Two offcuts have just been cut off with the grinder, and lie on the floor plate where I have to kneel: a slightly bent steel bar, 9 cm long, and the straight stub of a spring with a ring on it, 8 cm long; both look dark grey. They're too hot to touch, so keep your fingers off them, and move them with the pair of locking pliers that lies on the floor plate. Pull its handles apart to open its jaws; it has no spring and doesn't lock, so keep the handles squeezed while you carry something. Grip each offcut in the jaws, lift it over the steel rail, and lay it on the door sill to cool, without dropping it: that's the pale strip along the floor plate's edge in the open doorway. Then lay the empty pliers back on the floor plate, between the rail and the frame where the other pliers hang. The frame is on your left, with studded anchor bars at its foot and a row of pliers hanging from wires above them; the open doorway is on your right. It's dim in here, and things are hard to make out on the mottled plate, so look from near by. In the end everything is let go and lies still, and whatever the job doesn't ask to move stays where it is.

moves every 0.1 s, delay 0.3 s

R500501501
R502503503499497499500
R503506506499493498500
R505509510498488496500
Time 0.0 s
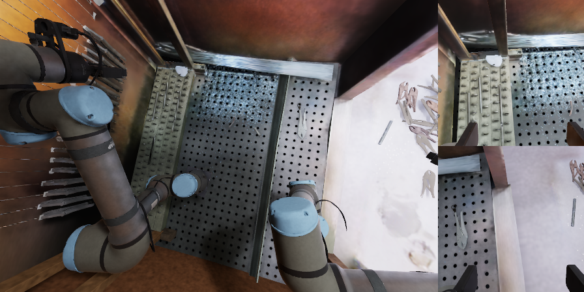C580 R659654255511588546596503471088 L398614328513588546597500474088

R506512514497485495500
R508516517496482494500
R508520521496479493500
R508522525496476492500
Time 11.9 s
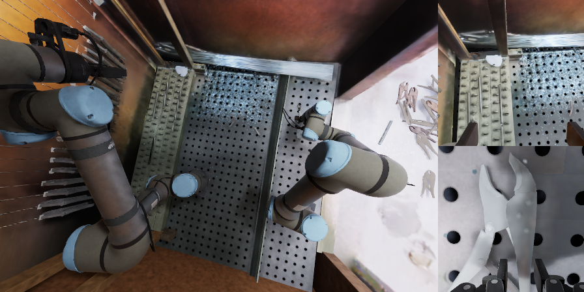C580 R599781319502600502401502514030 L398614328513588546597500474088

R499512499
R500510499
R500507499
R500504500
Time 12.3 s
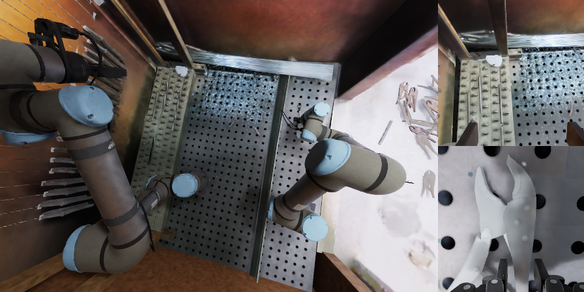C580 R598784318502600502401502513030 L398614328513588546597500474088

R500501500
R500500500
R500499499500500500470
R500498500500500500470
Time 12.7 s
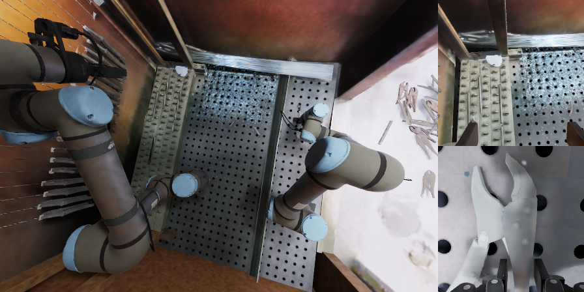C580 R598786318502600502401502513030 L398614328513588546597500474088

R500498500500500500470
R500498500500500500480
R500496500501500500480
R500494500500500500479
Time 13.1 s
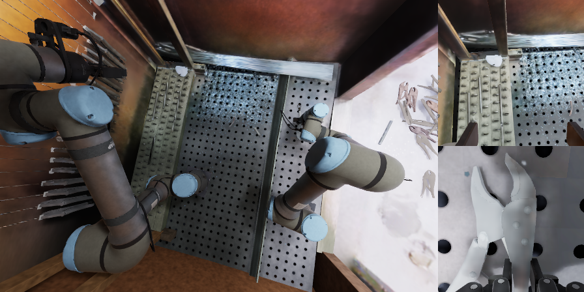C580 R598785318502600502401502513021 L398614328513588546597500474088

R500490500
R501486501
R501486501
R501485501
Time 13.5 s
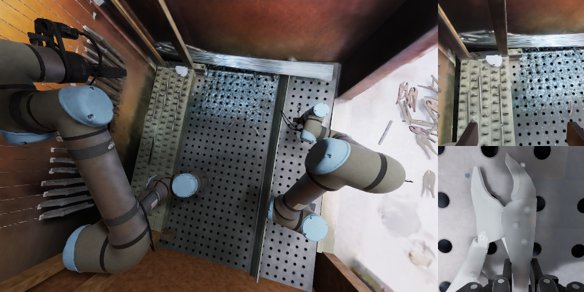C580 R598784317502600502401502513021 L398614328513588546597500474088

R501485501
R501483501
R501483501
R500482500
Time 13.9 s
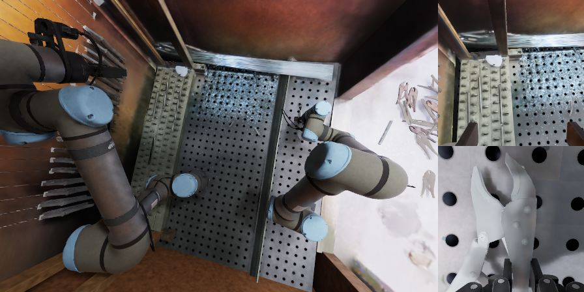C580 R598779318502600502401502513021 L398614328513588546597500474088

R500482501
R501489501
R501489501
R501488500
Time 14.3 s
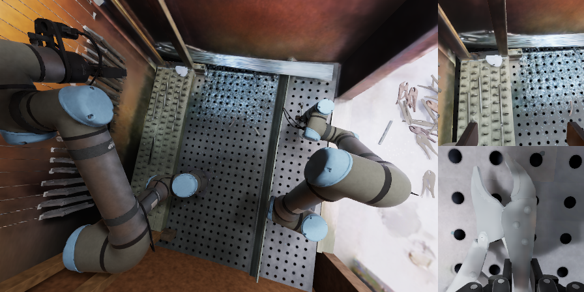C580 R598773318502600502401502513021 L398614328513588546597500474088

R501483500
R501483501
R501482501
R501482501
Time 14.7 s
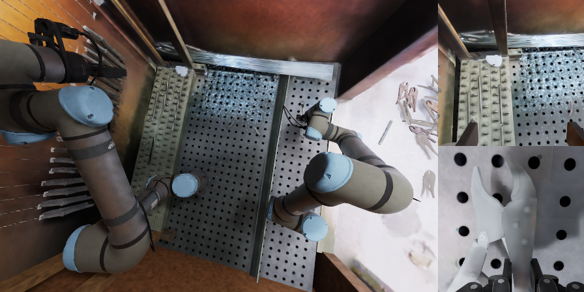C580 R598769318502600502401502513021 L398614328513588546597500474088

R501483501
R501483501
R501483501
R501482500
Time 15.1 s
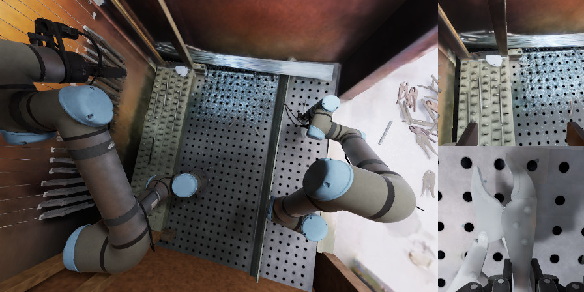C580 R598763318502600502401502513021 L398614328513588546597500474088

R501483501
R501483501
R501489501
R501489500
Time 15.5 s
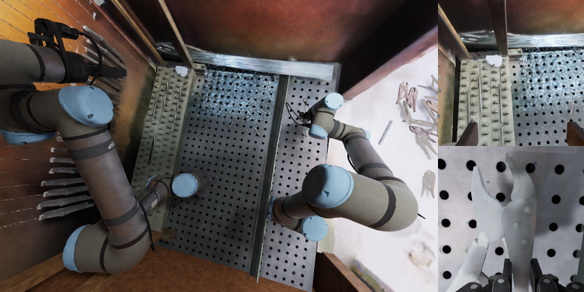C580 R598757318502600502401502513021 L398614328513588546597500474088

R501489500
R501490501
R501495501
hold
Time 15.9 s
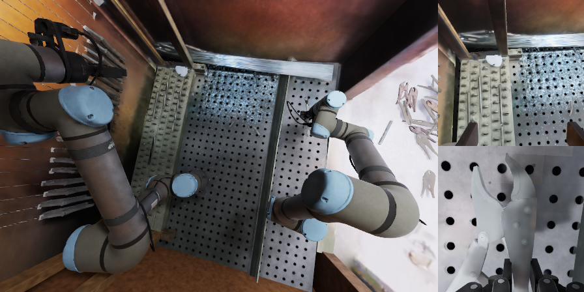C580 R598752318502600502401502513021 L398614328513588546597500474088

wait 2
R491501506501499499490
R465507519500496499490
R427516534500492500490
R392526541499488500490
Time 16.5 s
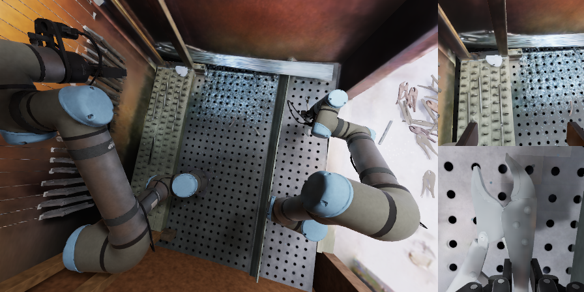C580 R598751318502600502401502513021 L398614328513588546597500474088

R366532537500486500490
R354536526500485499490
R358535511500487499490
R380531499500489499490
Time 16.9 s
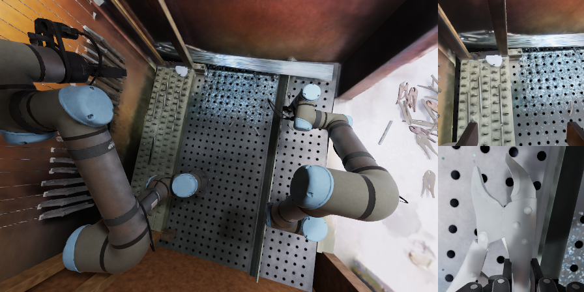C580 R569757330502600503400502502021 L398614328513588546597500474088

R421521494500493500490
R465511496500497500490
R492504499
hold
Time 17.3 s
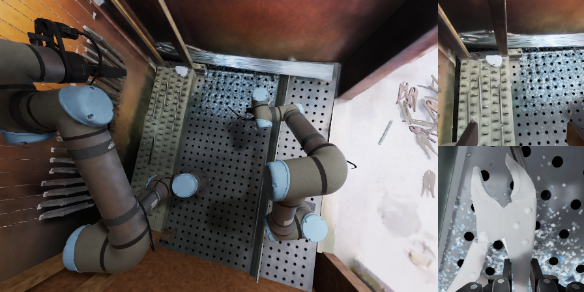C580 R521768334503600503401504486021 L398614328513588546597500474088

hold
hold
hold
hold
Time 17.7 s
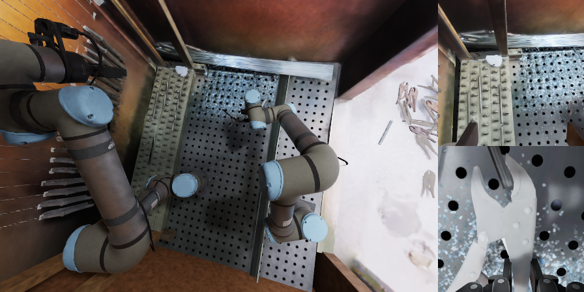C580 R516770334503600503401503485021 L398614328513588546597500474088

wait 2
R499506499
R499512499
R499516498499499500490
R500516498
R499516498
R499510500
R499511498500499500490
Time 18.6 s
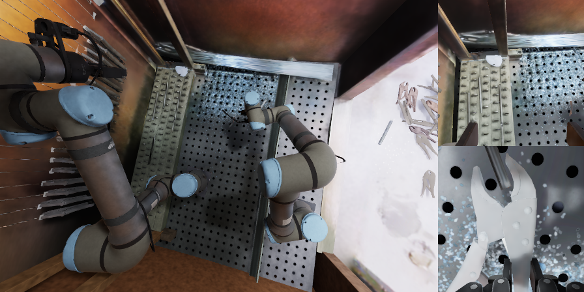C580 R516774333503600503401503484021 L398614328513588546597500474088

R499513498
R499517498
R499517499500499500490
R499516498
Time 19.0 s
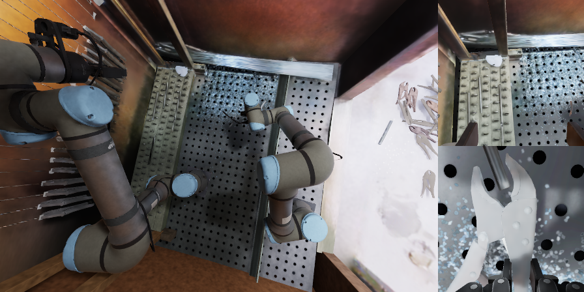C580 R515778333503600503401503483021 L398614328513588546597500474088

R499511498
R500509499
R500508500
R500509500
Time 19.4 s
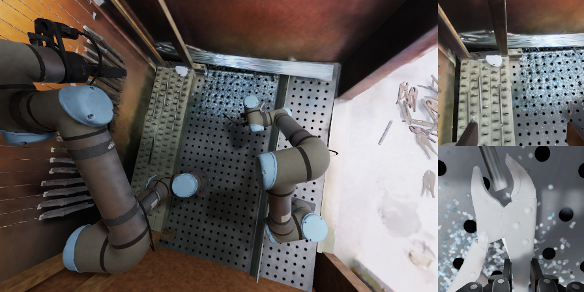C580 R515784333503600503402504482021 L398614328513588546597500474088

R500508500
R500506500
R500504500
hold
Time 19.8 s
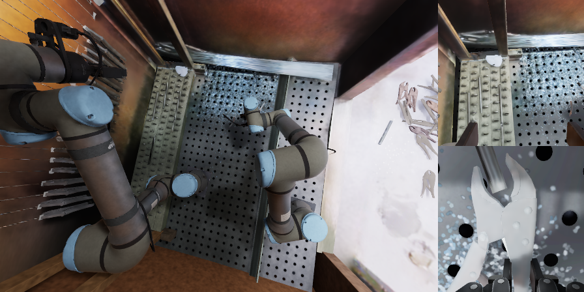C580 R515787333503600503402504482021 L398614328513588546597500474088

hold
R500501500500499500514
R500501500500499500511
R500500500500499500511
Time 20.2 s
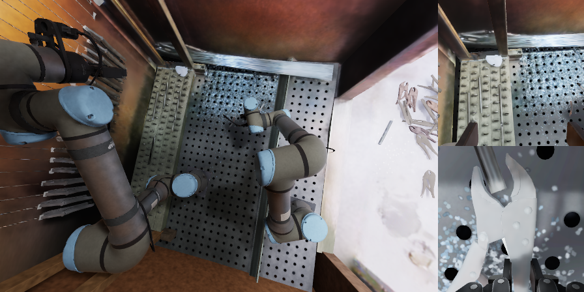C580 R515789333503600503402504482021 L398614328513588546597500474088

R500500500500500500506
hold
hold
hold
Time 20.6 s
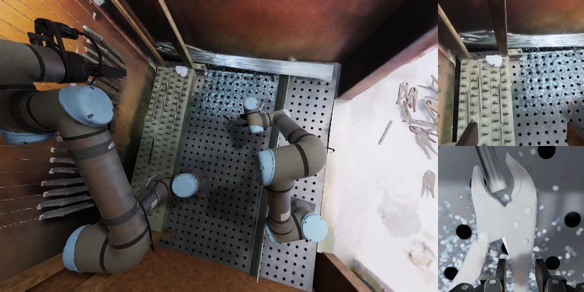C580 R515789333503600503402504482033 L398614328513588546597500474088

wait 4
R500496500
R500492500
R501489499
R502490499
R506493496500499500540
R511495495500499500540
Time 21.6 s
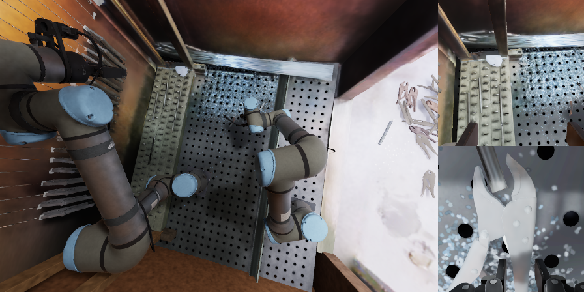C580 R515787333503600503402504482032 L398614328513588546597500474087

R513499493500499500540
R514501493500499500540
R510502494500499500529
R507504495500499500516
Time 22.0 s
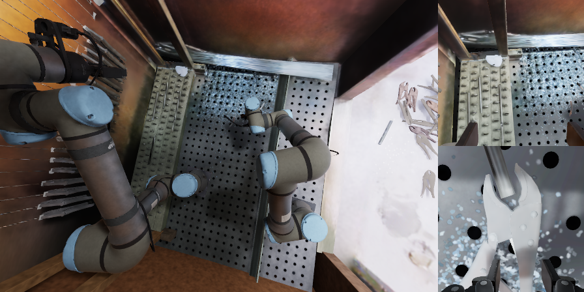C580 R517785331503600503402504480052 L398614328513588546597500474087

R505507496
R504511497
R503513498
R501512499
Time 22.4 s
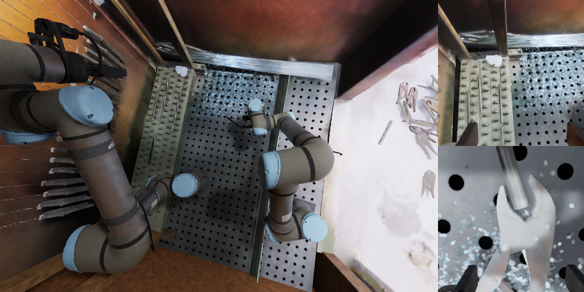C580 R521786329503600503402504479087 L398614328513588546597500474087

R501510500
R500506500499499500489
R499503500500499500489
R499500499500500500481
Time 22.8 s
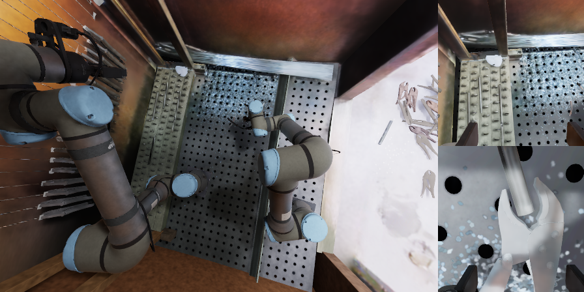C580 R521790329503600503402504479087 L398614328513588546597500474087

R498500499500501500491
R499500499499500500484
R499500499500500500490
R500499499500500500460
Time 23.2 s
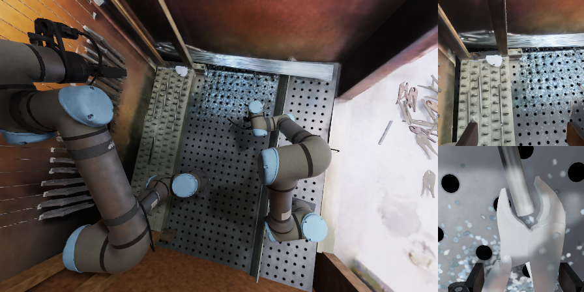C580 R521791329503600503402504479073 L398614328513588546597500474087

R500499499500500500460
R501499498499500500460
R500499499500500500460
R500496499
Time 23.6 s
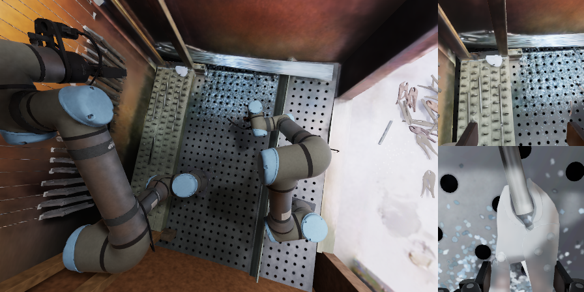C580 R521791329503600503402504479063 L398614328513588546597500474087

R500492500
R500487501
R500484501
R500485501
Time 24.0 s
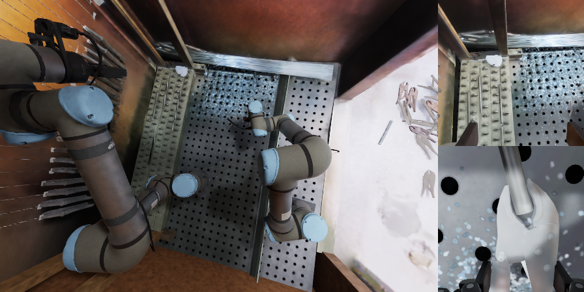C580 R521791328503600503402504479063 L398614328513588546597500474087

R500484501
R500484500
R500482500
R500482500
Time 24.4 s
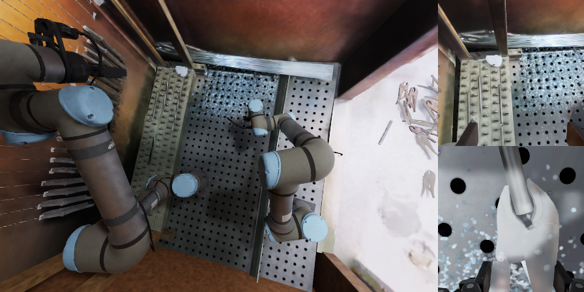C580 R521786328503600503402504479063 L398614328513588546597500474087

R500482500
R500482500
R500485500
R500485501
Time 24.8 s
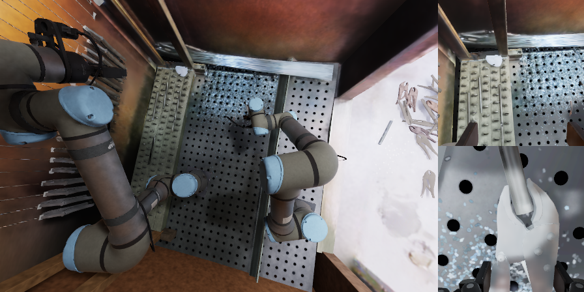C580 R521780328503600503402504479063 L398614328513588546597500474087

R500485501
R500482501
R500481501
R500481501
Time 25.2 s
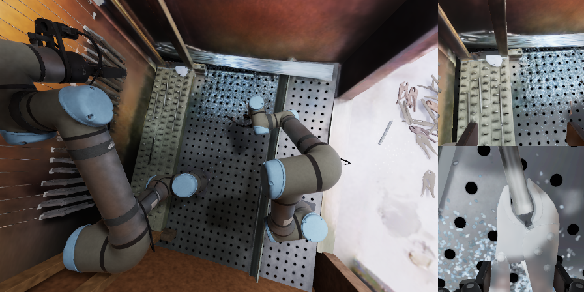C580 R521775328503600503402504479063 L398614328513588546597500474087

R500481502
R500485501
R500485502
R500486501
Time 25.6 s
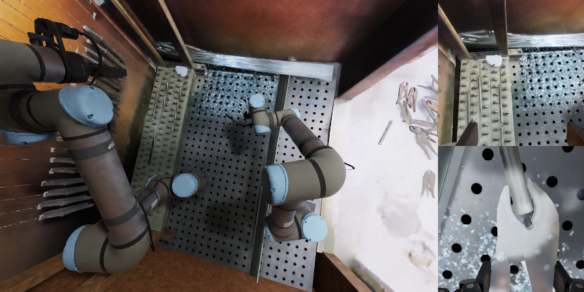C580 R521769328503600503402504479063 L398614328513588546597500474087

R500489501
R500494501
R500498501
R500498501
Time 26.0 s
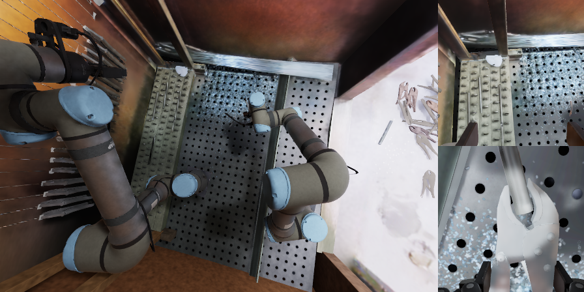C580 R521764328503600503402504479063 L398614328513588546597500474087

R500498501
hold
hold
hold
hold
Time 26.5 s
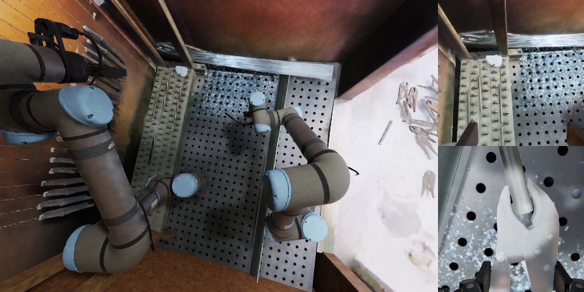C580 R521764328503600503402504479063 L398614328513588546597500474087

R502500501
R509500502500498500490
R519499505499496500490
R529499506499493499490
R538499507499492499490
R546499508500490498490
R554499508499489498490
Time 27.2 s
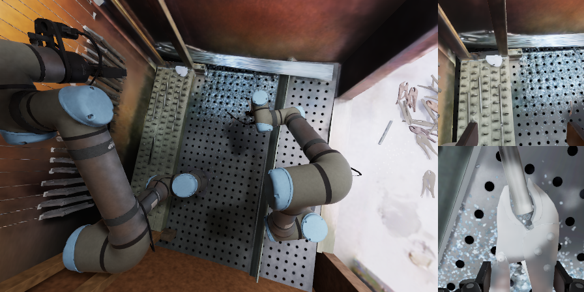C580 R525763330503600503403504476063 L398614328513588546597500474087

R560499507499487498490
R566498505498486498490
R570498502498485498490
R573498499498484497490
